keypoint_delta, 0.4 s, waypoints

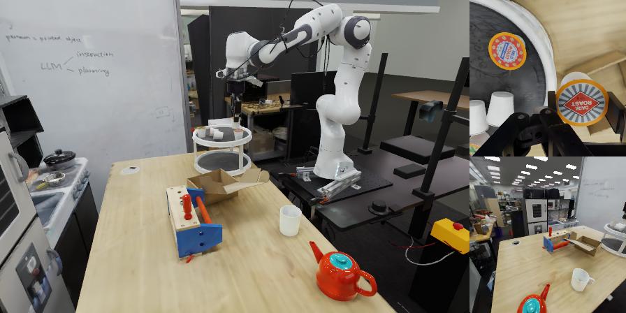R 3 305 1140, -2 100 -1, 16 0 -99, 49. Camera 610, 0 39 92, 100 0 0

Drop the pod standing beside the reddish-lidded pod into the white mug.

R585518327512499464497500542
